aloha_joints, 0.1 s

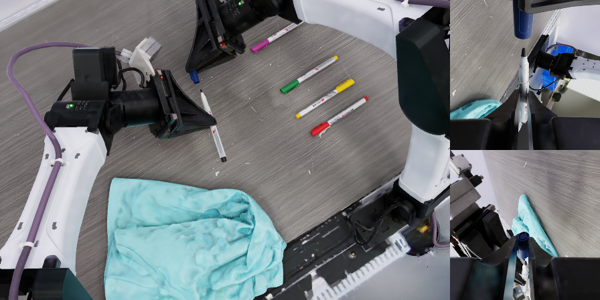R joints 7 117 83 -24 -54 38, 412 -100 126, 20 84 -50, -12 -48 -87, 13. L joints -32 126 96 -33 57 -33, 315 -65 127, -22 -85 -48, -10 -47 88, 9. Camera 146 0 759, 16 -10 -98, -53 -85 0
[-0.551, 2.198, 1.679, -0.570, 0.988, -0.579, 0.10, 0.120, 2.042, 1.440, -0.414, -0.938, 0.656, 0.15]

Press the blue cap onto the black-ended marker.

[-0.533, 2.195, 1.677, -0.564, 0.996, -0.581, 0.00, 0.132, 2.040, 1.440, -0.412, -0.931, 0.652, 0.00]
